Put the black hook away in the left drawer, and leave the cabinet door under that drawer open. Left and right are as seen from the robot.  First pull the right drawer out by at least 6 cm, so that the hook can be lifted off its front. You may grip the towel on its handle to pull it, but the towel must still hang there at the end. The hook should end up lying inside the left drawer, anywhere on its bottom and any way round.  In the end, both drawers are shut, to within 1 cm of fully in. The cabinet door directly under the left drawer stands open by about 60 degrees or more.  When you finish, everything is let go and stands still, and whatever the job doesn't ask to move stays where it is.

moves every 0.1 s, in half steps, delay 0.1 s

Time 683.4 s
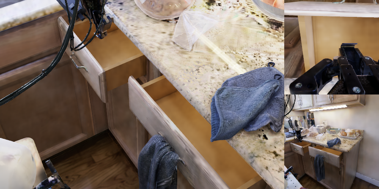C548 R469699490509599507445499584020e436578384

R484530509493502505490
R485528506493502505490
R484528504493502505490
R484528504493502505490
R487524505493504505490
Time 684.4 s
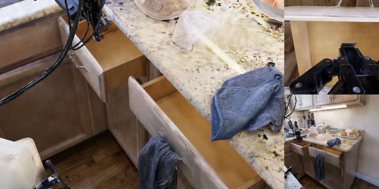C548 R467703492507600504446500584020e436581388

R502496495
R502498495
R502498495
R500498496
R498498496
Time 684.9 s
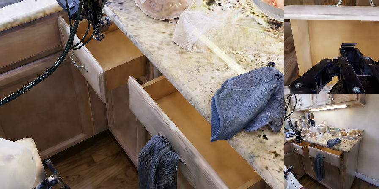C548 R468703492506600504447500585020e436581388

R498498494
R498498496
R498498496
R498498496
R500528496
R500558496
R501568497
R503588507
R505594513
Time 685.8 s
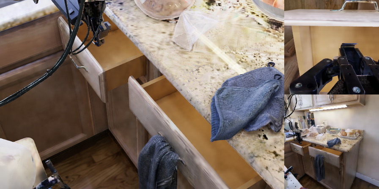C548 R467709489506600502446502584020e437583389

R505594517
R506570519506500498490
R506560519506500498490
R507548521506500500490
R506544524506500500490
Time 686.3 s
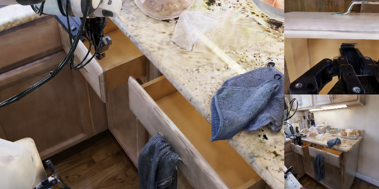C548 R467721488506600501446502584020e438588394

R506542524506500500490
R506540526506500498490
R506538526506500498490
R506536526506500498490
R506536526506500498490
